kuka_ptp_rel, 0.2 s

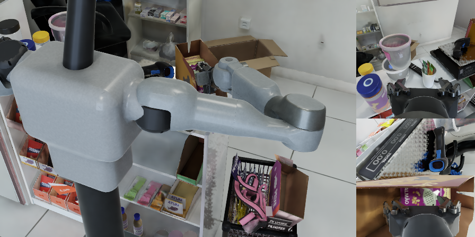R joints 18 12 -65 122 -10 -4 -29, 498 -133 147, 57 52 -64, 46 43 77, 89. L joints 134 -48 -113 -123 -52 34 49, 302 441 241, 76 -33 -57, -41 -91 -2, 89. Camera -754 -606 1094, 70 31 -64, 41 -91 0

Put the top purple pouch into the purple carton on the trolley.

R: PTP_REL {A1 0.41, A2 -2.13, A3 0.27, A4 1.20, A5 0.18, A6 1.04, A7 -0.13}
R: GRIP(80.1)
